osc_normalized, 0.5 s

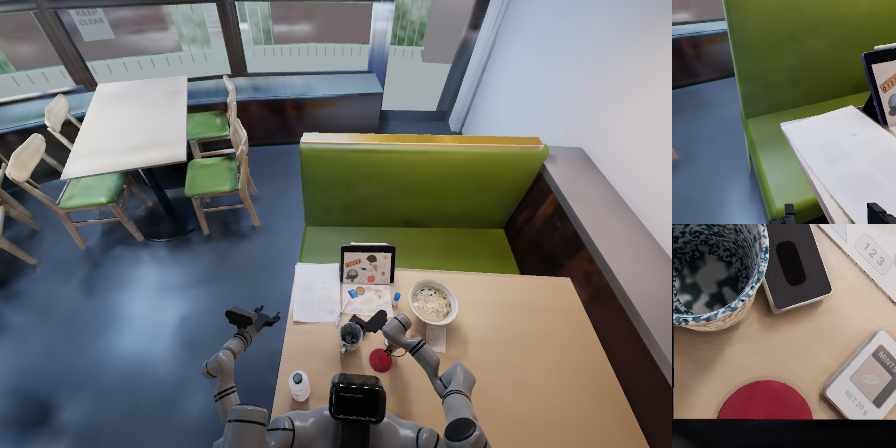R 354 -178 31, 12 -13 -98, 66 -73 17, 0. L 428 320 137, 78 -22 -58, -29 -96 -2, 66. Camera -73 56 1288, 65 2 -76, 6 -100 2

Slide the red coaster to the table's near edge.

[0.000, 0.029, -0.060, 0.000, 0.000, 0.000, 1.00, 0.000, 0.000, 0.000, 0.000, 0.000, 0.000, -1.00]
